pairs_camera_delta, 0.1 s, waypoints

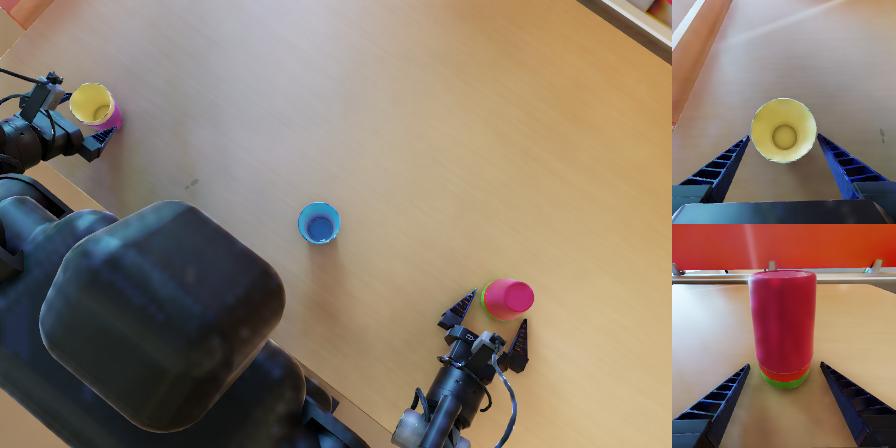R 302 156 1225, 50 -77 40, 85 51 -9, 103. L -454 -207 1226, 46 -48 75, 79 60 -10, 103. Camera 1253, 0 -16 -99

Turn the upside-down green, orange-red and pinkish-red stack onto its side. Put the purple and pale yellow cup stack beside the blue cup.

R: position x=+7 y=-10 z=+8 rotation rx=-0.1 ry=-0.2 rz=+0.1 grip=-1 | L: position x=+6 y=-6 z=+10 rotation rx=+0.5 ry=+0.0 rz=+0.5 grip=-2
